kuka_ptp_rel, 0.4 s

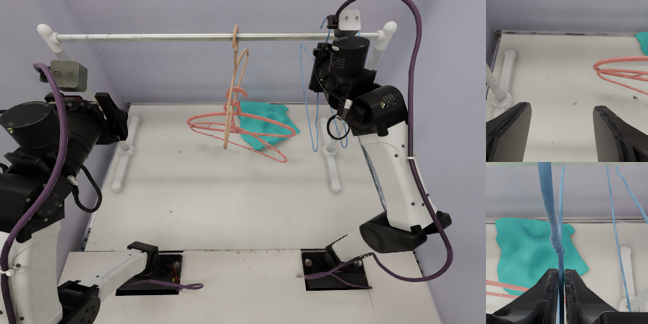R joints 26 90 124 -49 28 6, 391 -191 477, 97 -4 -23, -3 -100 3, 4. L joints -13 58 102 -54 -13 -2, 251 291 473, 98 1 -19, 1 -100 0, 44. Camera -105 14 851, 52 -2 -86, -2 -100 2

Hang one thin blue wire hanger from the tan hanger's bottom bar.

R: PTP_REL {A1 0.09, A2 -0.14, A3 -0.08, A4 -0.03, A5 -0.04, A6 -0.50}
R: GRIP(0.0)
L: GRIP(43.5)
